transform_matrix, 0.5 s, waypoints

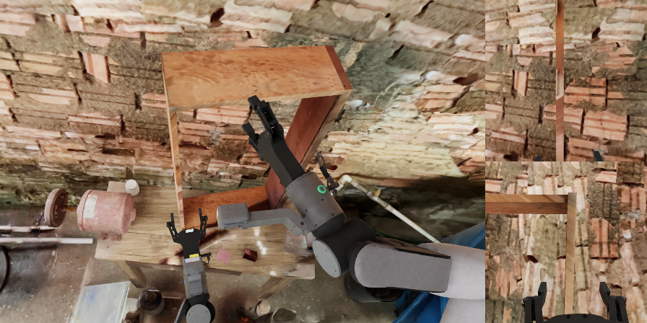R 505 81 701, 89 45 1, 0 0 100, 70. L 491 198 251, 99 15 6, 15 -99 4, 69. Camera 158 180 1179, 47 -14 -87, -6 -99 13
right matrix: -0.449 -0.003 0.893 0.505 0.893 -0.005 0.449 0.081 0.003 1.000 0.005 0.701; gripper: 0.070
left matrix: -0.068 0.145 0.987 0.491 0.027 -0.989 0.147 0.198 0.997 0.036 0.063 0.251; gripper: 0.069

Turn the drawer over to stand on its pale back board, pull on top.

right matrix: -0.451 -0.008 0.893 0.489 0.893 -0.006 0.451 0.071 0.002 1.000 0.010 0.704
left matrix: -0.070 0.145 0.987 0.473 0.024 -0.989 0.147 0.195 0.997 0.034 0.066 0.251; gripper: 0.070
